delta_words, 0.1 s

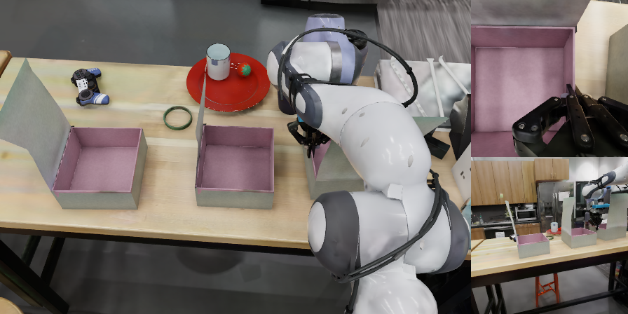R 193 861 630, 1 93 -36, -100 -1 -4, 5. Camera 941, 0 81 58, 100 0 0

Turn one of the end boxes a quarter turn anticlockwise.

R right 0 tipaway 0 close 2
